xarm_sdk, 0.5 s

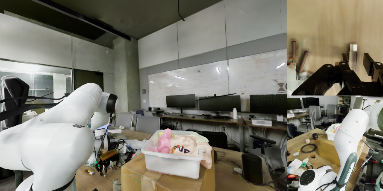R 462 432 21, 0 -2 -100, -100 3 0, 30. Camera -99 -391 602, 81 58 1, 58 -81 -5
arm.set_servo_cartesian([462.3, 432.4, 21.4, -179.9, -1.4, -91.9])
arm.set_gripper_position(310)

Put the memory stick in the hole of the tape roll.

arm.set_servo_cartesian([463.6, 436.5, 14.3, -179.8, -0.2, -91.7])
arm.set_gripper_position(312)
